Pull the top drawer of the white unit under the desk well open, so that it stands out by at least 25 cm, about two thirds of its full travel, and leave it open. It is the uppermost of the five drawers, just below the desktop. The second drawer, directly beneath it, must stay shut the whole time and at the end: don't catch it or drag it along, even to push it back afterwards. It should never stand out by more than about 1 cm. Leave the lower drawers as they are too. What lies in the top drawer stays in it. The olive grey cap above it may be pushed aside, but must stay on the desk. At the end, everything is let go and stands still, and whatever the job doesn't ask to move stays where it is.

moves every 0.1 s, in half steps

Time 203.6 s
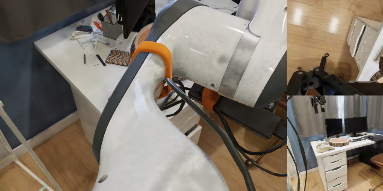C551 R544634343503599512418496557089e483575231

R503524511504500505500
R508546523508502511500
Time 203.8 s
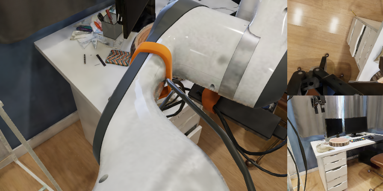C551 R544635344503599512418496557089e484575231

R511572534514502517500
R513586543516500520500
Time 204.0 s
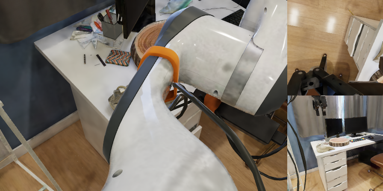C551 R545641346500599514419491558089e485574232

R513592546518500521500
R508570539514498517500
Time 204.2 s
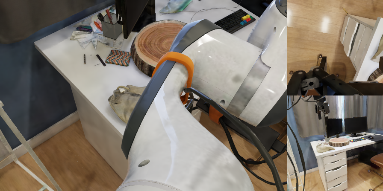C551 R546647348495598518420485559089e487573234

R507568541515498518500
R505568544517498519500
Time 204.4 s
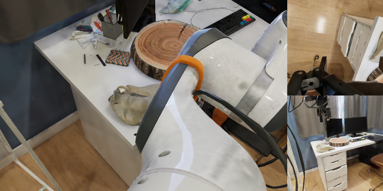C551 R547652351491597521421481558089e490572236

R507578550519500520500
R507564538514498517500
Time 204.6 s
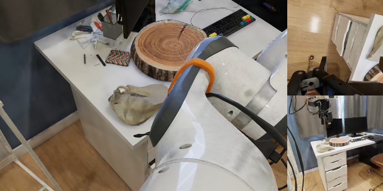C551 R548658353487596524422475558089e492571238

R507568541514498517500
R507570545515500518500
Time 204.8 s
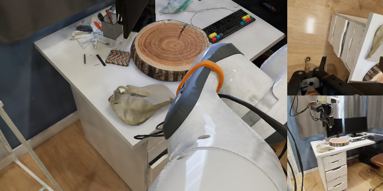C551 R548663355483595527424470557089e495569241

R509580550519500520500
R509566542515500515500
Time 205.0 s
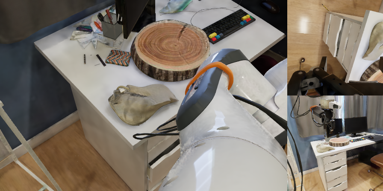C551 R549668358479593531426464556089e499568245

R512570541515500515500
R512572545516500516500
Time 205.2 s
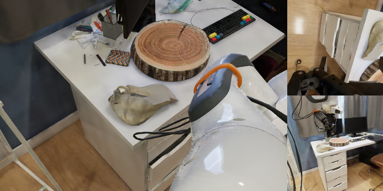C551 R549673361475591534427460555089e502567249

R510580551518500517500
R512568541514500512500
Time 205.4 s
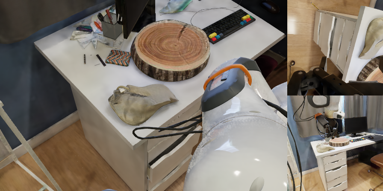C551 R549678364471588537430454554089e506567253

R513572543513500514500
R514574549515500515500
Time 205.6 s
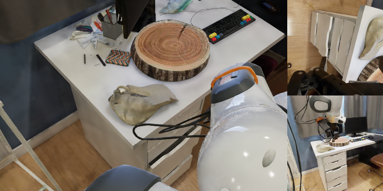C551 R549684365467586540432450553089e509566258

R517578557516500516500
R520566550512500511500
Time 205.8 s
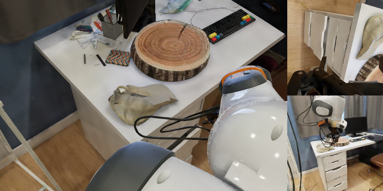C551 R549689368463582543435444551089e513566264

R522570551512500511500
R521574557514500512500
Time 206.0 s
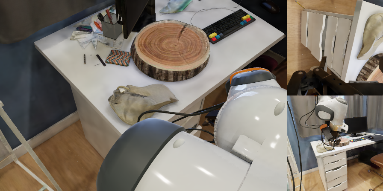C551 R550694370461580545437441550089e515567271

R518580562517500514500
R515566552514500512500
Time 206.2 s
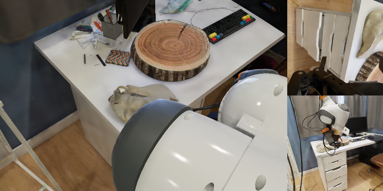C551 R550699374459577549439437548089e518569278

R516570554513498514500
R514572558515498515500
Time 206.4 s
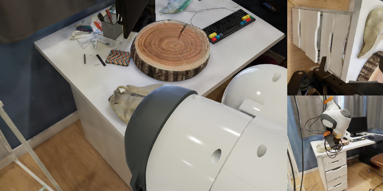C551 R550704376456574550442434547089e521571285

R514578562517500519500
R518566551515500515500
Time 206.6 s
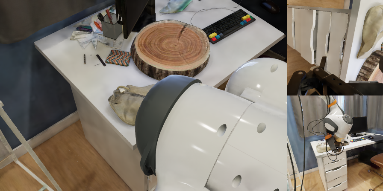C551 R550709380453571553445430545089e524574292

R518572551515500515500
R518574555516500516500
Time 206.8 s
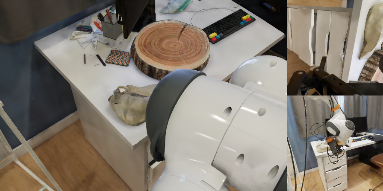C551 R551715382451568555447427543089e527578298

R513578564520502518500
R513566555517500514500
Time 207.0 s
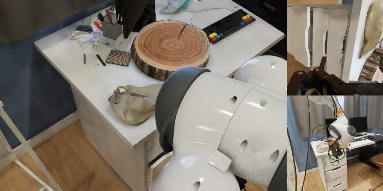C551 R551720385448564557451423541089e530582304

R510570556516500516500
R508572559518502517500
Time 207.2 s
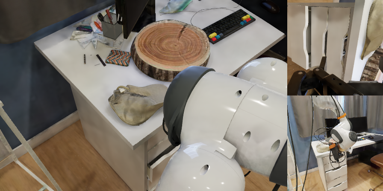C551 R551725388446560559454420539089e533587309

R509576567520502518500
R509564555517502514500
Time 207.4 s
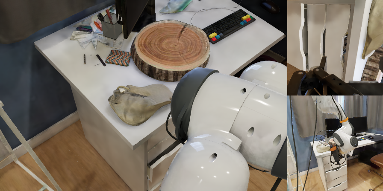C551 R550730391444556561457417536089e536592313

R507568558516502516500
R505570562518502517500
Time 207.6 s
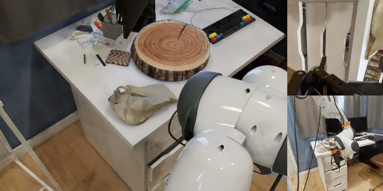C551 R550735394442552563461415534089e539598317

R503574570522502519500
R504562559519502515500
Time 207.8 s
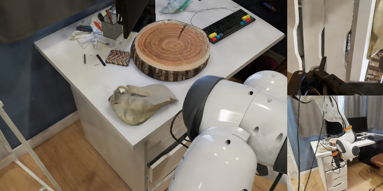C551 R549739398440547565465412531089e543604320

R501566560519502515500
R499566564520504518500
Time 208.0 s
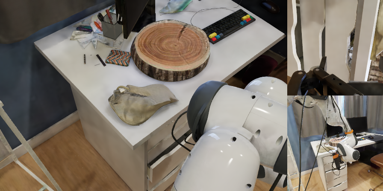C551 R548744401439543566468410529089e545611322

R497570571522504519500
R498558561519504515500
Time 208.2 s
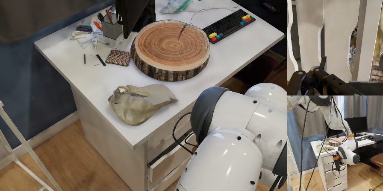C551 R547749404437538568472408526089e548617324

R496560562518504517500
R491560566520504518500
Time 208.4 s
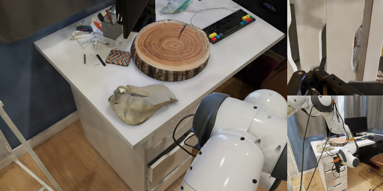C551 R546753408436534569476406523089e550624326

R487560573522504519500
R492552564519504515500
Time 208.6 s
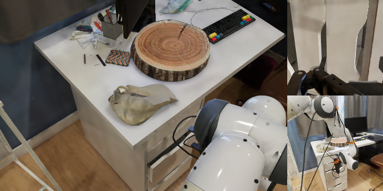C551 R544758412435529571480404520089e551631327

R491546559517504514500
R493536553516504513500
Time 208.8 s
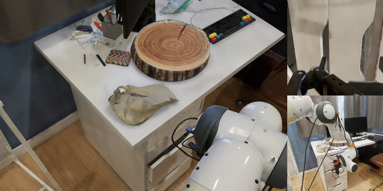C551 R542761415435525571483403518089e552637328

R493528551516504513500
R496522545515504510500
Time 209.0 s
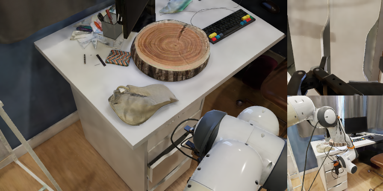C551 R540764417434521572485402515089e552642328

R498516540513504509500
R501512535511504509500
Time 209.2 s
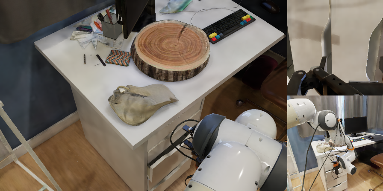C551 R539765419434519573487402514089e552645329

R503508531510504508500
R502506529509504509500
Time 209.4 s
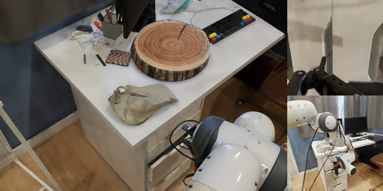C551 R538767421434518573487402512089e552648329

R502506526507504508500
R502506526507504508500
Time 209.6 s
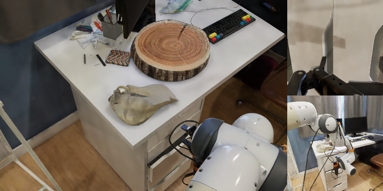C551 R538767422434516573488401511089e552650329

R504504523507504508500
R507500520505504507500
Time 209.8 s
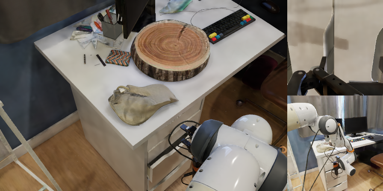C551 R537768422434515573489401511089e552651329

R510496515503504506500
R511494513503504506500
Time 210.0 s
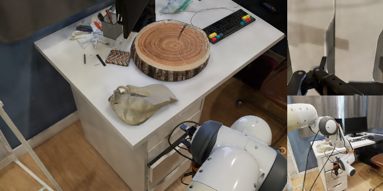C551 R537769423434515573489401510089e552652329

R511492513503504506500
R511492513503504506500
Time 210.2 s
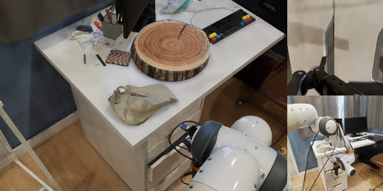C551 R538768423434514574490401510089e552652329

R509494509502502505500
R506498506
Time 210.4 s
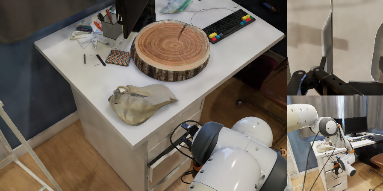C551 R538768424434513574491401509089e552653328

hold
hold
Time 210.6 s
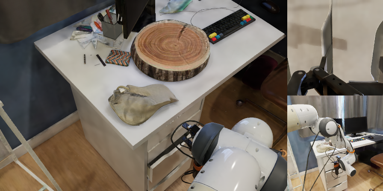C551 R539768424434512574492401509089e553654328

hold
hold
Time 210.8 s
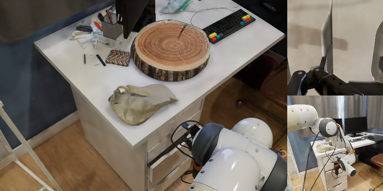C551 R539768424434512574492401509089e552654328

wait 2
R494498503
R488496509
R482494515
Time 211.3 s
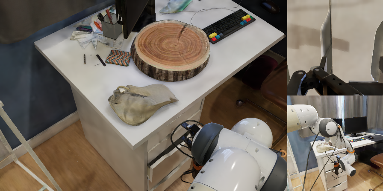C551 R538767425434511574493401509089e552654328

R480494519
R479496521
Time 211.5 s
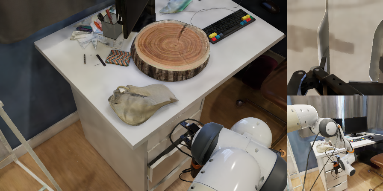C551 R537766426434510574493401508089e552654328

R479500521
R479504522
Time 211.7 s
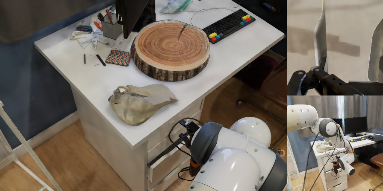C551 R535765427434509574494400507089e552654329

R479508522496502495500
R479512525496502495500
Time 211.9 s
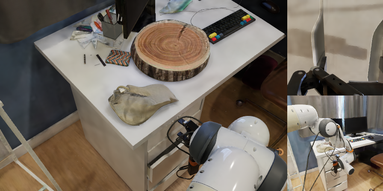C551 R534765429434509575494400507089e551654329

R480516523496502495500
R479520525499500497500
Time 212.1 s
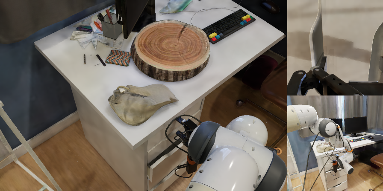C551 R533765430434509575494400507089e550654329

R479522525502500501500
R481522526507500504500
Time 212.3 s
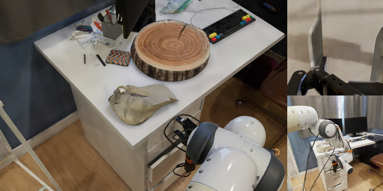C551 R531765431434507575495400506089e550656330

R482518524510500508500
R484514521510500508500
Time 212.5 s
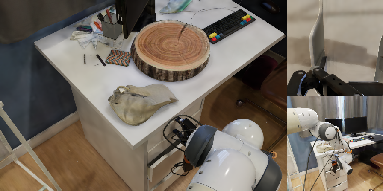C551 R530766433434505575497400504089e549659329

R488508518510500508500
R488504518507500504500
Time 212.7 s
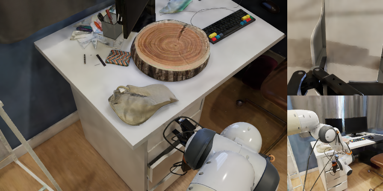C551 R529767434434502575499400502089e549662329

R493502512
R498502508502500501460
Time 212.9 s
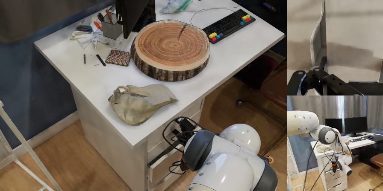C551 R529767434434501575499400500087e549663329

R499500506502500501460
R498500504500500500460
